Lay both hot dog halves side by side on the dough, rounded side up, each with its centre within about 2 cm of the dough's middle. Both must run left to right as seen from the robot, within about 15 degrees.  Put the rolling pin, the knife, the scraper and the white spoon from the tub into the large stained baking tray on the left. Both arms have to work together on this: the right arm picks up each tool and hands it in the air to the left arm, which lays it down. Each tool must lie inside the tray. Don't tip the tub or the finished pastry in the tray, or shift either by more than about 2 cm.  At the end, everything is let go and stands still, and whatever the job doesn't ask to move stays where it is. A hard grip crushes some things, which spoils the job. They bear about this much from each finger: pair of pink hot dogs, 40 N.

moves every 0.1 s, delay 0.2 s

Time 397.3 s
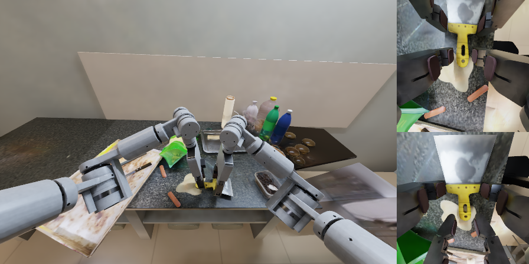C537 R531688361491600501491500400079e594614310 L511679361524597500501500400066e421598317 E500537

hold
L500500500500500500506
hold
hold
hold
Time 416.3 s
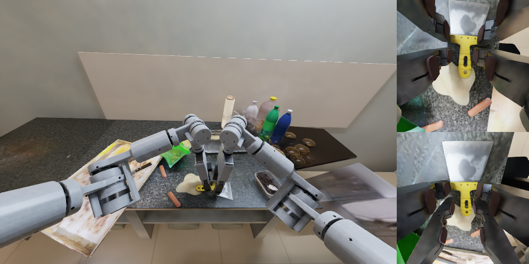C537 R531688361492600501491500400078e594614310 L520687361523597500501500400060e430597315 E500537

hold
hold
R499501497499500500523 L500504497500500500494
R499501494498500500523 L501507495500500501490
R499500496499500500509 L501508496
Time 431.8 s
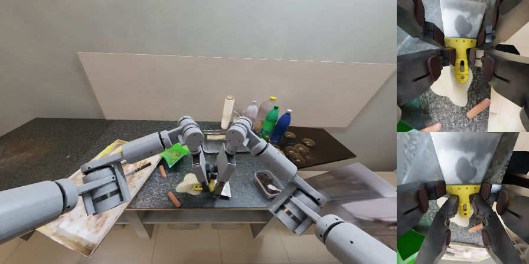C537 R528689360483598499495498400079e596617308 L519687359527596501500501400049e422599316 E500537

Le502505497
hold
hold
hold
L501502500
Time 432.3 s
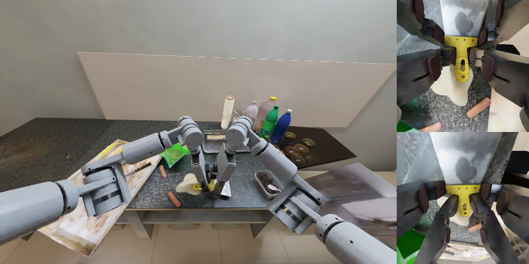C537 R527689360483598499495498400079e596617308 L519687359527596501500500400049e422600316 E500537

L502503500500500499500
L501503500
L501504501500500498500
L501502501e499508497
hold
hold
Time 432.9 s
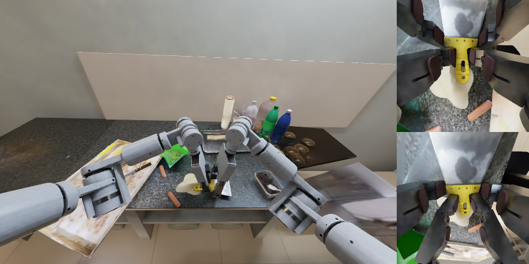C537 R528689361483599499495498400079e596617308 L520688360529596501500501400049e422602315 E500537

hold
hold
R500500500500500501500 L498501500
R500500500500500502500 L497501500
R501499500500500505500 L498500500
R501499500500500507500 L499500501
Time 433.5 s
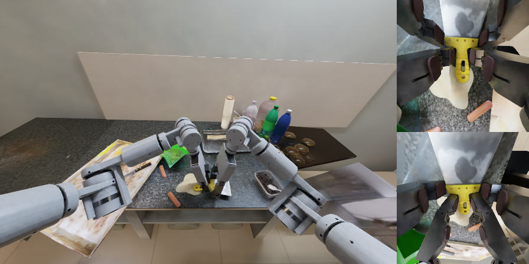C537 R528689360482598499495498400079e598618307 L519688359529596501500501400049e422603315 E500537

R500499500500500507500
R501499500500500505500
hold
hold
hold
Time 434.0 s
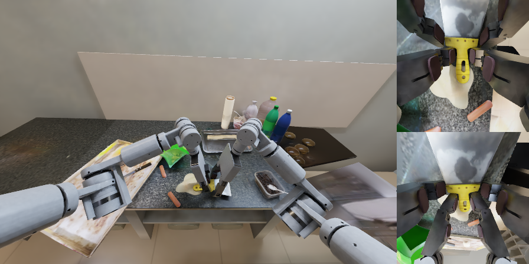C537 R527688360473596498495497400074e602621306 L519688360530596501500501400048e421603315 E500537

hold
hold
hold
hold
hold
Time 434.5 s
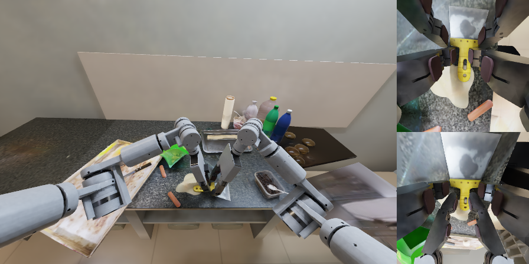C537 R527688360472596499495497400079e603621305 L519688360529596501500501400047e421603315 E500537

hold
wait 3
R502499498500502502525 L499501499500501502500
R503498496501504503525 L499501498500501503500
R504498496501504504508 L499501496500502505500
R505498495501504504500 L497502496500503508506
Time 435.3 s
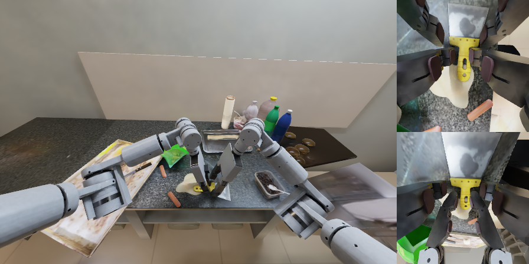C537 R527687360470595501493498400100e604622304 L519689359528596500500500400045e423602315 E500537

R504499497500503502500 L498503497500502505500
L500504499
L499507500500501501505
L499507500
Re496504497 L499507500e503507496
